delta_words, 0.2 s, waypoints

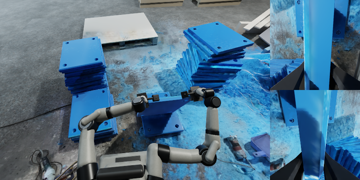R 391 762 530, -11 94 34, -12 -35 93, 32. L 54 766 488, 22 90 38, 14 36 -92, 33. Camera 1318, -2 78 62, 100 2 0

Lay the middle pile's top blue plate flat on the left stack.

R left 5 up 4 tipaway 1 close 32 L left 2 up 2 away 2 tipaway 1 close 33
